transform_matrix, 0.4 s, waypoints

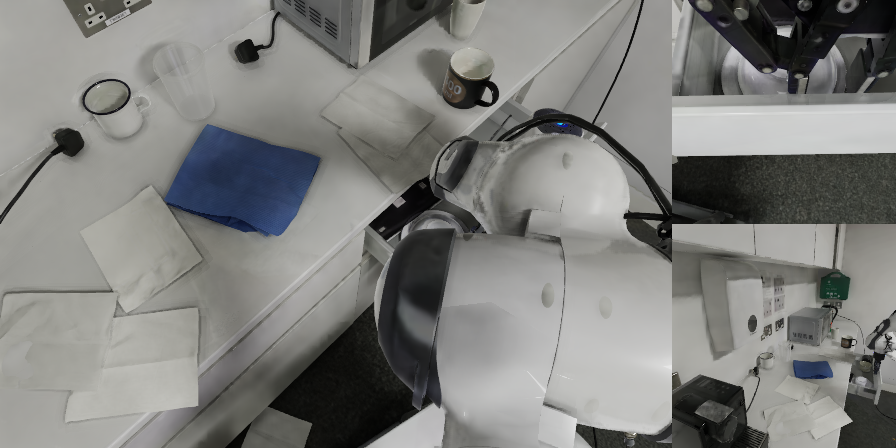R 379 -430 -81, 0 1 -100, 26 -97 -1, 36. Camera 173 38 741, 40 -23 -89, -49 -87 0
matrix: 0.966 0.258 0.001 0.379 0.258 -0.966 0.008 -0.430 0.003 -0.007 -1.000 -0.081; gripper: 0.036

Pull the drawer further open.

matrix: 0.966 0.258 -0.003 0.373 0.258 -0.966 0.006 -0.436 -0.002 -0.007 -1.000 -0.079; gripper: 0.037
